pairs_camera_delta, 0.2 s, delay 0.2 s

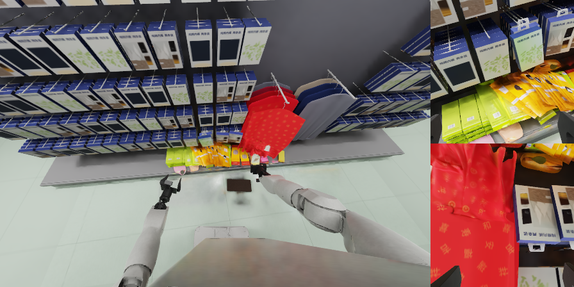R 328 172 1110, -5 -30 95, -100 7 -4, 74. L -283 237 945, 17 -68 72, 96 27 3, 89. Base. Camera 1583, 0 -53 -85

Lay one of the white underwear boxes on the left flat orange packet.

R: grip=-1 | L: position x=+0 y=+0 z=+0 rotation rx=-0.1 ry=+0.1 rz=-0.1 | base forward=+18 left=+8 turn_left=+0.0
